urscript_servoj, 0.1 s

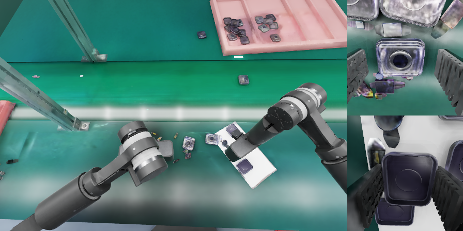R joints -51 84 52 -74 27 103 1, 522 -165 29, 1 0 -100, 55 -83 1, 40. L joints -115 -97 145 -88 -17 106 -64, 485 132 31, 1 -1 -100, 10 -100 1, 59. Camera 367 45 636, 43 3 -90, 2 -100 -2
servoj([-0.8894, 1.4742, 0.9111, -1.2954, 0.4692, 1.7924, 0.0251]) # right
rq_move(127) # right
servoj([-2.0014, -1.6913, 2.5298, -1.5307, -0.2936, 1.8533, -1.1214]) # left
rq_move(67) # left

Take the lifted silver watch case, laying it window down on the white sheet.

servoj([-0.8978, 1.4762, 0.9095, -1.2761, 0.4652, 1.7726, 0.0185]) # right
rq_move(176) # right
servoj([-1.9935, -1.6871, 2.5295, -1.5100, -0.2898, 1.8306, -1.1141]) # left
rq_move(70) # left
